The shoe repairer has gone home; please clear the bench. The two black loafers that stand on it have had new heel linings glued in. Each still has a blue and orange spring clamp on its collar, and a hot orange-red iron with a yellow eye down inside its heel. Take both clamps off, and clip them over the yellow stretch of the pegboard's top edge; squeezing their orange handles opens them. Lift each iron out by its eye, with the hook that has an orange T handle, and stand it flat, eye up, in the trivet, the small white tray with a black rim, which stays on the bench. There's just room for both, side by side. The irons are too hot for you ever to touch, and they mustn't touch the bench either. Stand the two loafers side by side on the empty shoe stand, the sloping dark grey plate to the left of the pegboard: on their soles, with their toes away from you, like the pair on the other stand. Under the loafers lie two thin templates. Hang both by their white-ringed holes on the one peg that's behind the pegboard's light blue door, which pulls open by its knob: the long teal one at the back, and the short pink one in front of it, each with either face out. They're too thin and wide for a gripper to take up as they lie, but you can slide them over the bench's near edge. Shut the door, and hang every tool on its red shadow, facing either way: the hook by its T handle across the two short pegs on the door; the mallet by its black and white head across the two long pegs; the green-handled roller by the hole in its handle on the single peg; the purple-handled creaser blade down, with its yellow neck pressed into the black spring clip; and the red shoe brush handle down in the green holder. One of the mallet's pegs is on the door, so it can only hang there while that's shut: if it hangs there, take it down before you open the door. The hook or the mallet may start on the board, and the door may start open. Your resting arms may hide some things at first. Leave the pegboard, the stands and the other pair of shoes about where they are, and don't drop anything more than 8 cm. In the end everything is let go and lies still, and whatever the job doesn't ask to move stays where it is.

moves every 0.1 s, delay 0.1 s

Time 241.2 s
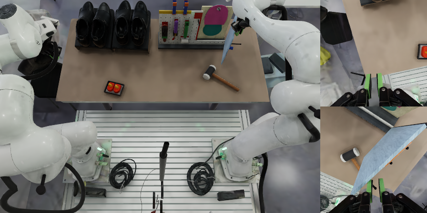C568 R591729444501600500588499547010e608657327 L373732413503598519598501482010e401665285

R466499516500514500500
R467499518500514500500
R471500521500513500500
R472499523500513500500
R476499527500514500500
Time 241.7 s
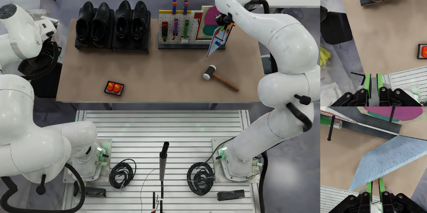C568 R575729454501600500597499523010e600659336 L373732413503598519598501482010e401665285

R479499529500513500500
R488499518500507500500
R493499516499506501500
R494497516500508501500
R493499521500508500500
